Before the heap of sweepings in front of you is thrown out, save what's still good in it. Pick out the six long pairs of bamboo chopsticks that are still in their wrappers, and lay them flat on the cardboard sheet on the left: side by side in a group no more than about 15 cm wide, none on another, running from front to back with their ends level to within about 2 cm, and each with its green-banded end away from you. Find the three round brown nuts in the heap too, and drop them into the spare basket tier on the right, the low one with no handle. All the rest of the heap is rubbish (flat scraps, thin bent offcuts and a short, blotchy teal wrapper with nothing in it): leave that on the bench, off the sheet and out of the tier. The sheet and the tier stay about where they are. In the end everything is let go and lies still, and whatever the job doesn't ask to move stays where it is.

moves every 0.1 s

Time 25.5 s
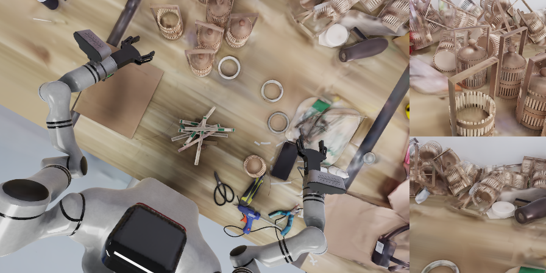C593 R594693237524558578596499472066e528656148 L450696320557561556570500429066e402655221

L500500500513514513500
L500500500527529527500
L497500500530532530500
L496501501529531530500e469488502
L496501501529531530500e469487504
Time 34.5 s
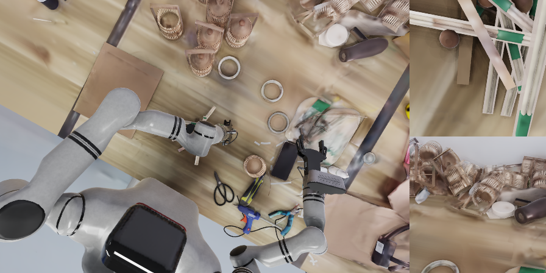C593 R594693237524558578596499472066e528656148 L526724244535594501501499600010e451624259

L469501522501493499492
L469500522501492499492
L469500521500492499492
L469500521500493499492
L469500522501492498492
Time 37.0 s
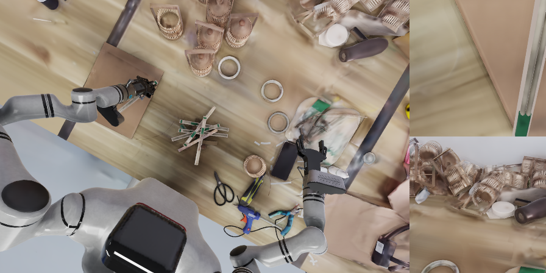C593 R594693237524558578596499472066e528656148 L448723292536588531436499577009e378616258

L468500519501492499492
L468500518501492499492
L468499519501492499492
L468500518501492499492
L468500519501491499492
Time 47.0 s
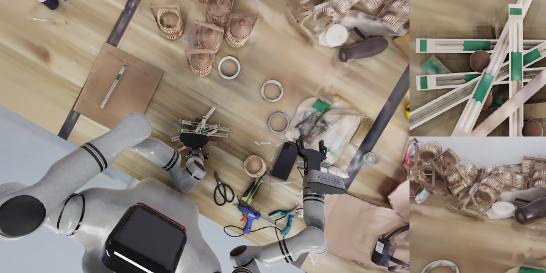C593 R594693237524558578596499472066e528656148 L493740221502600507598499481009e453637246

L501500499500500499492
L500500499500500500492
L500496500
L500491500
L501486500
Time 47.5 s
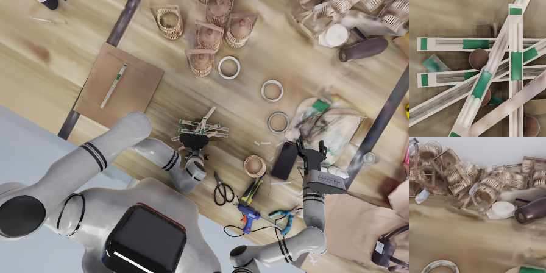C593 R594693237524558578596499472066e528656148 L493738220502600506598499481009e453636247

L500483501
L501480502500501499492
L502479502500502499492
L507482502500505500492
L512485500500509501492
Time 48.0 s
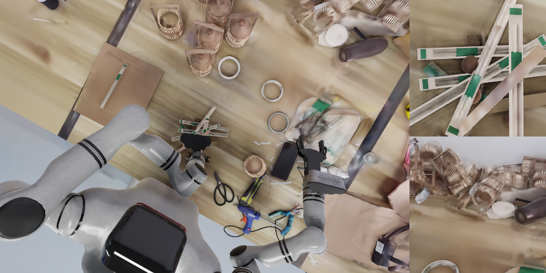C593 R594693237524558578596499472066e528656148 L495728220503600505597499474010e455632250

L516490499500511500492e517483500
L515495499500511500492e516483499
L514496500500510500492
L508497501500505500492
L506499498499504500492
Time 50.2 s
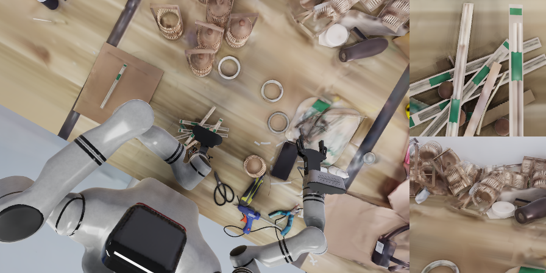C593 R594693237524558578596499472066e528656148 L495726223503600501585499448009e458621256

L470500520
L470500521499499501492e466508521
L470500520e462511519
L468501520
L468500519
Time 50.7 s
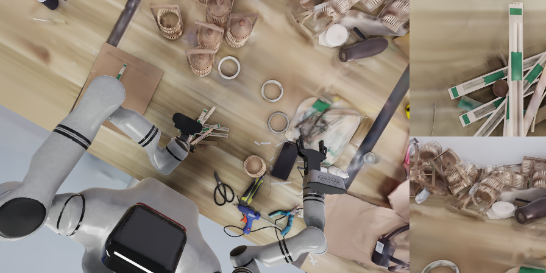C593 R594693237524558578596499472066e528656148 L480726233502600500586499448009e442622266

L469500520e460505512
L469500520e456508509
L467501519
L467500520499499501492
L467500520e457500504
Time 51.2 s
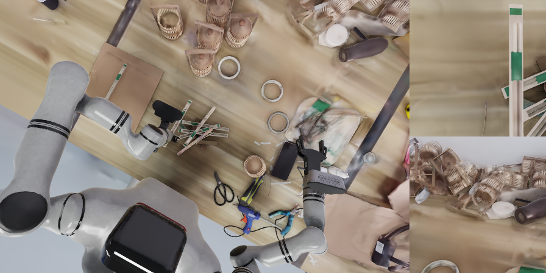C593 R594693237524558578596499472066e528656148 L464725243502600500585498447009e423622271

L467500520e455502499
L466501518
L467501519499498501492
L467500519
L467500518e462494493
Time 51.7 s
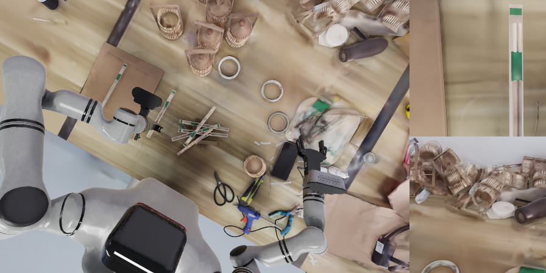C593 R594693237524558578596499472066e528656148 L448725252501600499585498448009e403618272

L467500518e462495490
L465501517
L466500518499499501492
L467499519
L466499519e475487490
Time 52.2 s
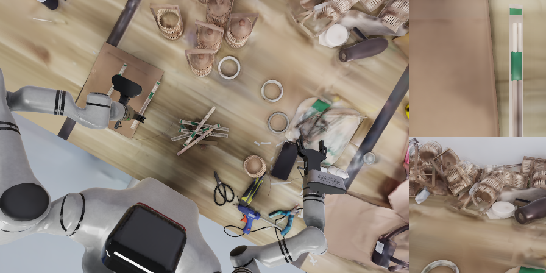C593 R594693237524558578596499472066e528656148 L433725261501600498585498447009e388611268

L466500518500498502492e476489489
L466501517499498502492
L468500518
L467499519
L466500518
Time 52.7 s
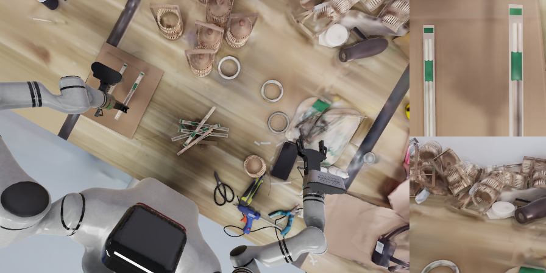C593 R594693237524558578596499472066e528656148 L416725271500600497585499447009e379605264

L466502518
L468507517
L470512515499498501492
L478521510e497519493
L488529505e501529493
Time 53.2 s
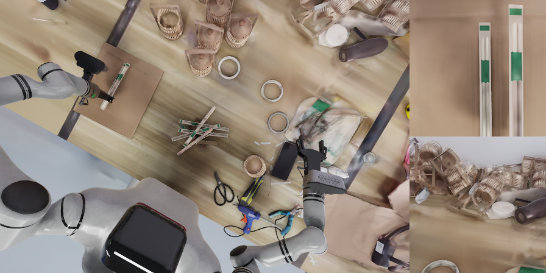C593 R594693237524558578596499472066e528656148 L402731280498600498585500448009e376606261

L496529496
L501524496
L503515497
L502508497
L501503498499499500515
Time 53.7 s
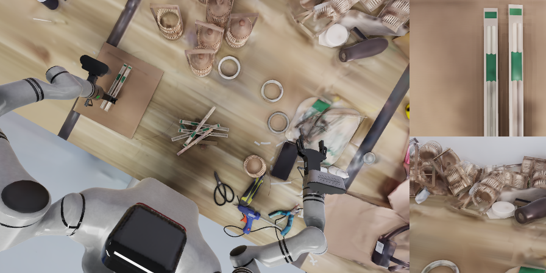C593 R594693237524558578596499472066e528656148 L401739279499600496586499449010e378613260

L500502498499499500515
L501501499500500500511
hold
hold
hold
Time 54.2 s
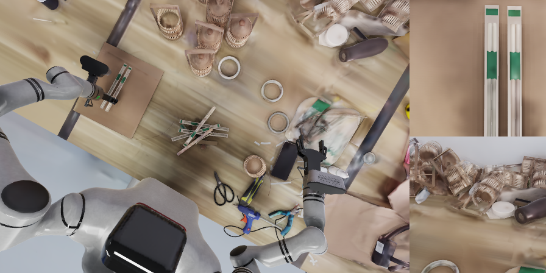C593 R594693237524558578596499472066e528656148 L401740279498600496586499449022e378612260

hold
L501488500
L501476500
L499459502
L501449500
L498468503
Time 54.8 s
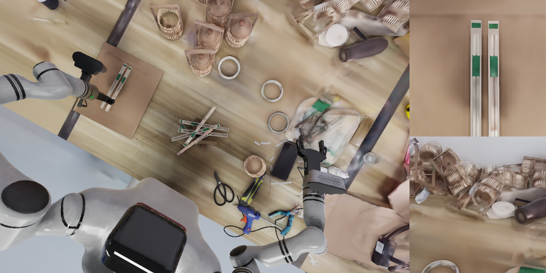C593 R594693237524558578596499472066e528656148 L404724278500600496586498449022e374601261

L494490504e496495497
L497498500e497503497
L498500498
L499500498
hold
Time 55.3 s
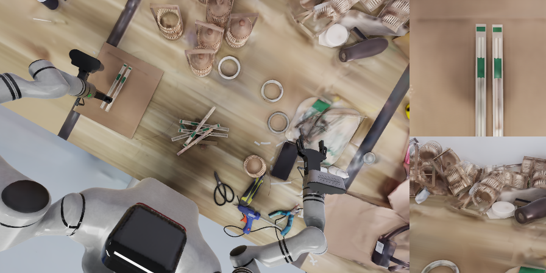C593 R594693237524558578596499472066e528656148 L403722278499600496586499449022e374601260

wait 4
L505501500e502503502
L521504502499500499500e509510506
L545508503499502497500e518519513
L566509503499502495500e529526518
L582509498499503495500e540531520
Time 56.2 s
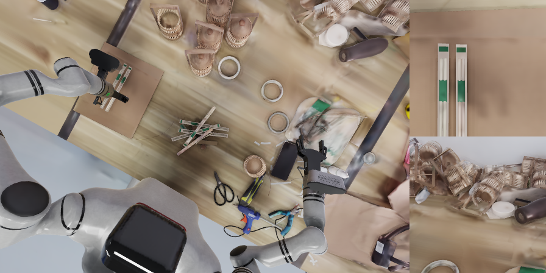C593 R594693237524558578596499472066e528656148 L422725279502600495586496449022e383608265

L593506493499504496500e551533520
L600502484499506496500e561532517
L600498475500506497500e568528512
L594495467500506498500e572524505
L585492461501507499500e572519498
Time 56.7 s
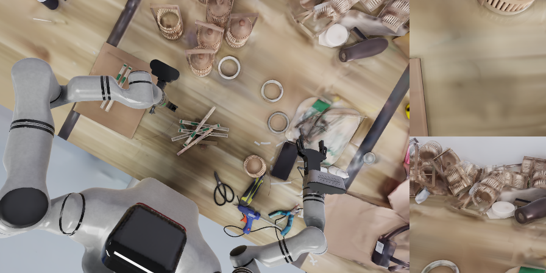C593 R594693237524558578596499472066e528656148 L469725268506600494583492444022e414622271

L572490457502506500500e568514491
L559490457502506501500e561510486
L545491462503505501500e550507484
L531493469503504501500e537504486
L517496481502503501500e522502490
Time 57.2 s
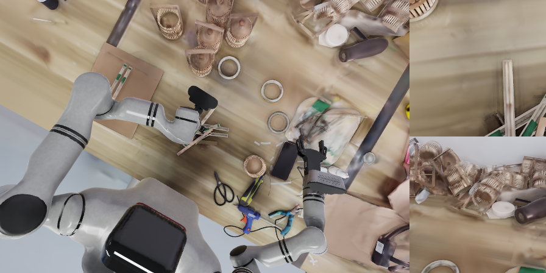C593 R594693237524558578596499472066e528656148 L493721250504600498579496439022e439627265

L507499493e509501496
hold
hold
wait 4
L506509509
L513518517
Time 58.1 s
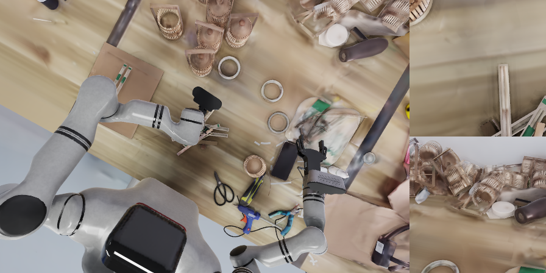C593 R594693237524558578596499472066e528656148 L495723252503600499578497438022e442627263

L516523517
L517524513
L513527507499500499500
L510530502
L505524498
